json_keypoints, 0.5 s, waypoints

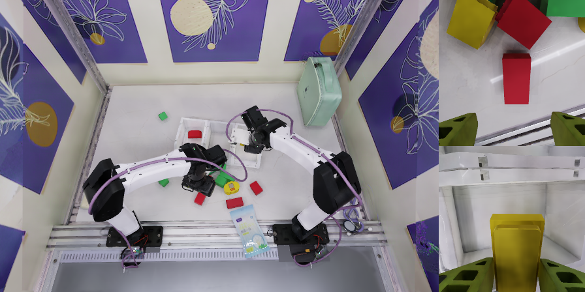R 333 -137 112, 40 10 -91, 91 -18 38, 31. L 152 66 91, 0 1 -100, -42 -91 -1, 54. Camera -164 -11 946, 50 0 -86, -1 -100 -1
{"right": {"points": [285.6, -148.7, 221.5, 310.2, -132.7, 102.4, 356.4, -141.8, 121.6]}, "left": {"points": [152.2, 64.8, 210.9, 136.3, 32.3, 90.7, 167.4, 99.7, 91.2]}}

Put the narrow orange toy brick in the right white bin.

{"right": {"points": [298.5, -153.0, 197.3, 332.6, -134.3, 82.2, 366.6, -141.0, 97.4]}, "left": {"points": [150.4, 58.6, 180.7, 136.1, 21.0, 61.6, 167.7, 89.1, 60.0]}}
